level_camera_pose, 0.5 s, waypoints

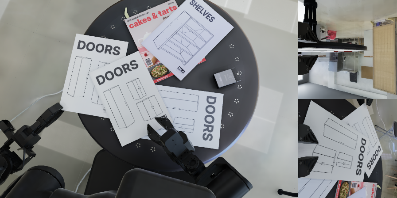R 20 995 108, -48 68 55, 75 0 66, 28. L -324 1045 174, 71 3 70, 3 -100 2, 27. Camera 1048, 0 98 19, 100 0 0
R505749277452568555575500566028 L419761293571503570503400502027

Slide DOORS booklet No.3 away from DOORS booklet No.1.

R522750284464567565587500549028 L419761293571503570502400502028
